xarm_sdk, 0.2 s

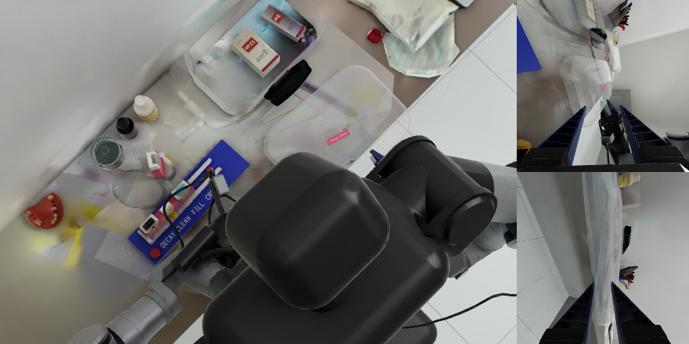R 100 -336 18, 96 -5 -27, 27 -3 96, 31. L 196 -144 96, 14 -94 -31, -15 -33 93, 65. Camera 55 67 1439, 14 -13 -98, -69 -72 0
right.set_servo_cartesian([99.8, -335.5, 18.0, 105.8, -0.7, 86.8])
right.set_gripper_position(254)
left.set_servo_cartesian([196.1, -144.2, 96.0, 108.4, -10.9, 5.2])
left.set_gripper_position(535)

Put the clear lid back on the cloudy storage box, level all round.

right.set_servo_cartesian([99.6, -336.6, 38.2, 106.0, -0.6, 86.7])
right.set_gripper_position(0)
left.set_servo_cartesian([196.2, -144.1, 95.8, 108.3, -10.9, 5.1])
left.set_gripper_position(542)
